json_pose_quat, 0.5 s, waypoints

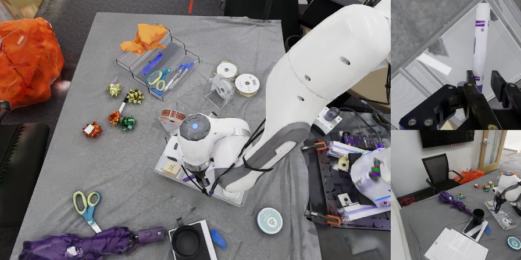R 563 14 21, -2 2 -100, -48 88 3, 28. Camera 555 261 852, 3 -45 -89, -100 -6 0
{"arm": {"position": [0.563, 0.014, 0.021], "rotation": [0.009, 0.248, -0.969, -0.012], "gripper": 0.028}}

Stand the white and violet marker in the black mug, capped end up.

{"arm": {"position": [0.568, 0.010, 0.018], "rotation": [0.000, 0.252, -0.968, -0.001], "gripper": 0.000}}
